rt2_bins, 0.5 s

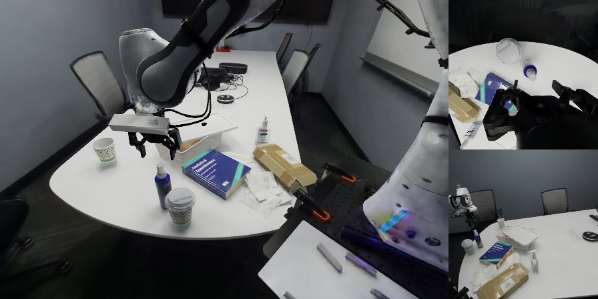R 583 323 213, 0 0 -100, 77 64 0, 88. Camera 90 546 607, 56 -59 -57, -71 -71 4

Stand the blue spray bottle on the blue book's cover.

0 124 130 102 128 128 128 84
